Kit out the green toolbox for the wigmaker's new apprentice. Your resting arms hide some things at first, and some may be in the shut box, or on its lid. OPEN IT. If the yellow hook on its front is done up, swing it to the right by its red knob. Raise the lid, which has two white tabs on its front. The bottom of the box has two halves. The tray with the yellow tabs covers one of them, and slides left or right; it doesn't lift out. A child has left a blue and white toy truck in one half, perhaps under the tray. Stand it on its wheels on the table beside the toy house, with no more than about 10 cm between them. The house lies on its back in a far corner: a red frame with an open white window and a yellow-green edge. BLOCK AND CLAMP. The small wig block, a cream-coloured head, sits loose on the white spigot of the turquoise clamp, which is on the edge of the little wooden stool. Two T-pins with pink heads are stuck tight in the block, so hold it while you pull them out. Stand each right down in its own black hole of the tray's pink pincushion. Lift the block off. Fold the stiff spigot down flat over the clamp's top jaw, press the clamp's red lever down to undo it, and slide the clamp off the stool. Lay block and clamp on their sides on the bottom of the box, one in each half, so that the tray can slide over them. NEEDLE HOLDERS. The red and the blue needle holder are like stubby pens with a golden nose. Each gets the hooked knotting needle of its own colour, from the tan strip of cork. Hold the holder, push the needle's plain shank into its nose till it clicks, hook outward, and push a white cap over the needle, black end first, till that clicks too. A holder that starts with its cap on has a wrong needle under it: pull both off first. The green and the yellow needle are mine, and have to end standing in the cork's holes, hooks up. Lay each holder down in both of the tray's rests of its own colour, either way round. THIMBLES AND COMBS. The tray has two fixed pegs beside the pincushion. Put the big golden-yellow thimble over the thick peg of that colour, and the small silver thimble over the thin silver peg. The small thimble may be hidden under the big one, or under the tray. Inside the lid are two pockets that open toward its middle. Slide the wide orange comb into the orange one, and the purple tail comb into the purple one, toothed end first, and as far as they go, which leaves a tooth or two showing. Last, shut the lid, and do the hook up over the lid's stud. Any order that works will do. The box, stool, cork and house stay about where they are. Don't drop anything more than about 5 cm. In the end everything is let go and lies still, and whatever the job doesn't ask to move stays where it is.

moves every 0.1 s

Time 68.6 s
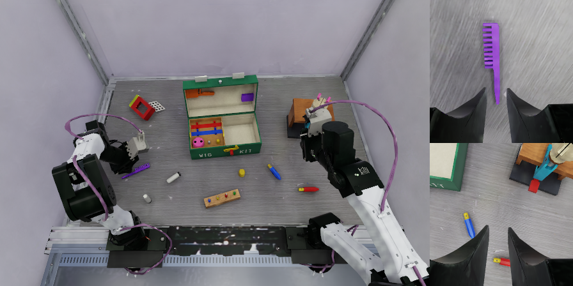C560 R570682352488557581597492521022 L413726352536591520548500412022

R520523459483517510500
R513517474488511504500
R511513485492507501500
R510507492496505499500
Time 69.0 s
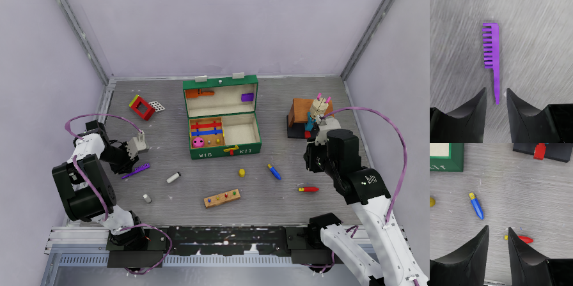C560 R572686344489564576599501513022 L413726352536591520548500412022

R510504495498505498500
R510503496499504498500
R510502497499504497500
R509502497500503498500
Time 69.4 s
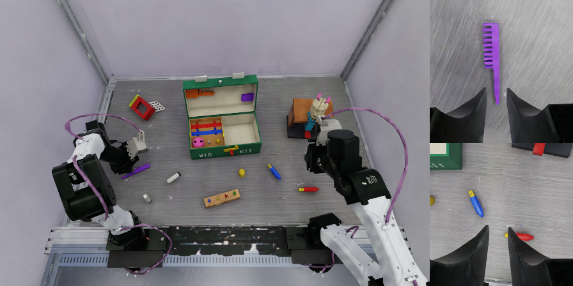C560 R573687343490565575599502512022 L413726352536591520548500412022

R506501498500502498500
R505501499
R503502500
R503502501
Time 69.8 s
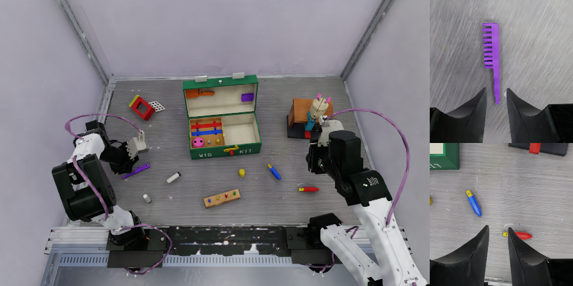C560 R574687343492565575599501510022 L413726352536591520548500412022

R502502501
R501502500
hold
hold
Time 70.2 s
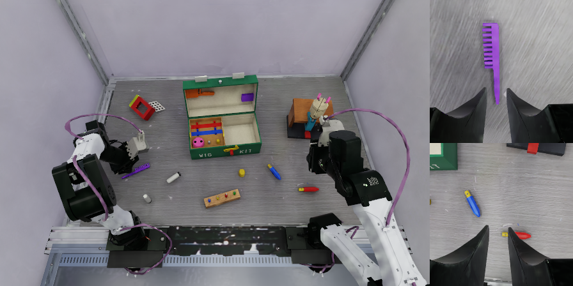C560 R574687343492565575600501509022 L413726352536591520548500412022

hold
hold
hold
L499510500
L500520500500501501500
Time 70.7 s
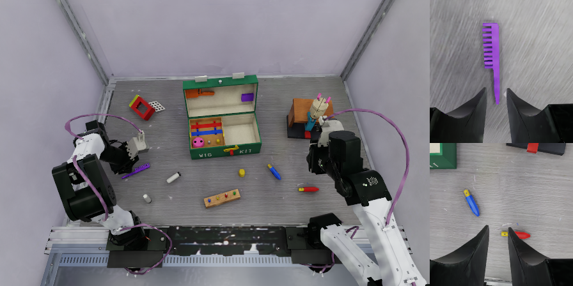C560 R574687343493565575600500510022 L413726352535591521548501412022

L500525499
L502530495
L502527492
L502522492
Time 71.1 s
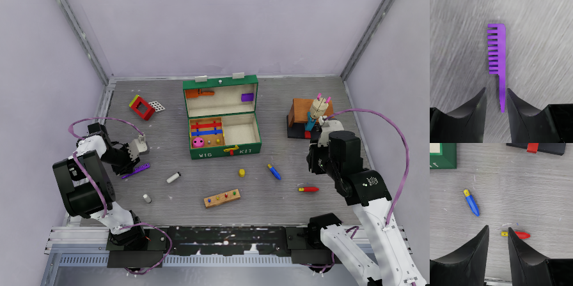C560 R574687343493565575600500510022 L412731353535591522548503412022

L502518493
L502518492
L503516490497501500500
L503514489496501500500
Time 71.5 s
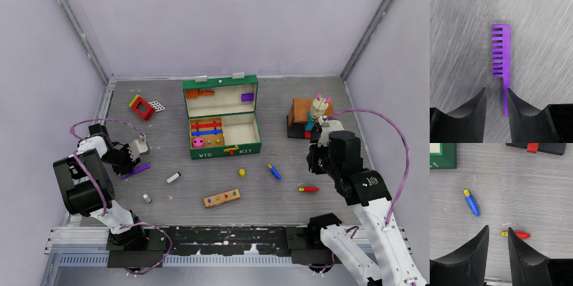C560 R574687343493565575600500510022 L412732354535591523548504412022

L504512488496500499500
L503511489496500499500
L504511489496500499500
L504511488496501499500
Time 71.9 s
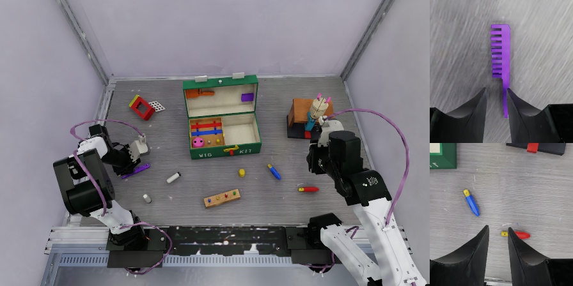C560 R574687343493565575600500510022 L412733354535591523548504412022

L503510489496500499500
L502507492497500500500
L502507492497500500500
L502507492497500500500
L502507492497500500500
L502507492497500500500
L502507492497500500500
L502507492497500500500
L502507492497500500500
L502507492497500500500
L502507492497500500500
L502499494497500500500
L501492496496500499500
L502493495497501500500
